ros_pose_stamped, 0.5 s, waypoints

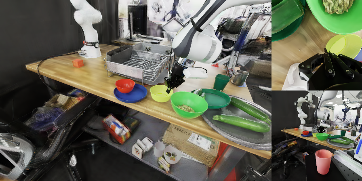R 643 74 31, 16 21 -96, 1 98 21, 4. Camera 191 520 412, 75 -40 -53, -45 -89 3
pose: {position: {x: 0.6430, y: 0.0744, z: 0.0309}, orientation: {x: 0.016, y: 0.991, z: 0.106, w: 0.081}}
gripper: {position: 0.0043}

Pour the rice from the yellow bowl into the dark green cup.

pose: {position: {x: 0.6482, y: 0.0748, z: 0.0287}, orientation: {x: 0.011, y: 0.989, z: 0.110, w: 0.094}}
gripper: {position: 0.0001}
